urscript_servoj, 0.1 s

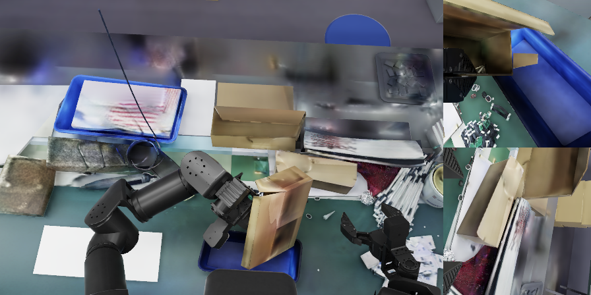R joints 28 -11 -34 -155 -5 67 43, 377 -343 172, 79 21 -58, 28 -96 3, 108. L joints -58 21 -60 -98 -38 -68 -72, 320 -75 141, -1 -50 -87, 70 61 -36, 3. Camera 41 44 1284, 41 1 -91, 5 -100 1
servoj([0.4933, -0.1964, -0.5977, -2.7121, -0.0863, 1.1668, 0.7434]) # right
rq_move(0) # right
servoj([-1.0057, 0.3649, -1.0489, -1.7129, -0.6664, -1.1955, -1.2577]) # left
rq_move(249) # left

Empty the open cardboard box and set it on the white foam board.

servoj([-0.8495, 0.4263, -0.8844, -1.8416, -0.8884, -1.2821, -1.0639]) # left
rq_move(255) # left
